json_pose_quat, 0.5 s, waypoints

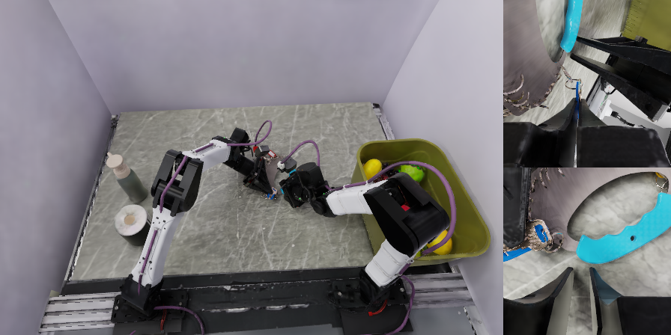R 328 -119 19, 60 43 -68, 60 -80 3, 18. L 336 -55 47, -33 -82 -47, -6 -47 88, 4. Camera -141 19 881, 57 -2 -82, -6 -100 -2
{"right": {"position": [0.328, -0.119, 0.019], "rotation": [0.115, -0.866, -0.298, -0.384], "gripper": 0.018}, "left": {"position": [0.336, -0.055, 0.047], "rotation": [0.500, 0.849, -0.114, -0.129], "gripper": 0.004}}

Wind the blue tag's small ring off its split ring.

{"right": {"position": [0.334, -0.091, 0.039], "rotation": [0.156, -0.842, -0.300, -0.421]}, "left": {"position": [0.335, -0.054, 0.048], "rotation": [0.501, 0.848, -0.112, -0.134], "gripper": 0.000}}
